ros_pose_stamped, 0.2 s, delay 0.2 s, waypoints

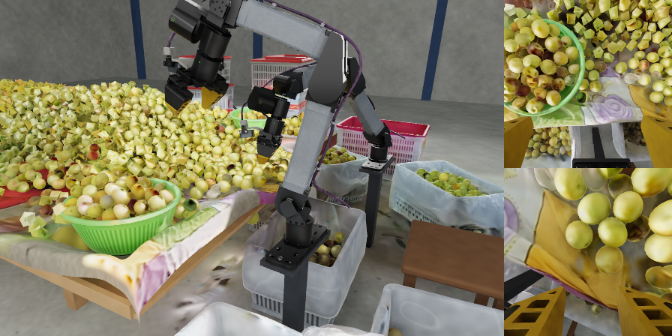R 239 113 466, 15 29 -95, 37 -91 -22, 40. L 271 396 670, 47 0 -88, 0 -100 0, 93. Camera -302 1019 823, 51 -79 -34, -84 -54 0
right_pose: {position: {x: 0.2395, y: 0.1135, z: 0.4658}, orientation: {x: -0.971, y: -0.174, z: -0.101, w: 0.130}}
right_gripper: {position: 0.0403}
left_pose: {position: {x: 0.2710, y: 0.3963, z: 0.6704}, orientation: {x: -0.970, y: -0.002, z: -0.242, w: 0.000}}
left_gripper: {position: 0.0930}

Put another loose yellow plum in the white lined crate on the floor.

right_pose: {position: {x: 0.2409, y: 0.1093, z: 0.4450}, orientation: {x: -0.958, y: -0.253, z: -0.105, w: 0.090}}
right_gripper: {position: 0.0494}
left_pose: {position: {x: 0.2709, y: 0.3962, z: 0.6704}, orientation: {x: -0.970, y: -0.002, z: -0.242, w: 0.000}}
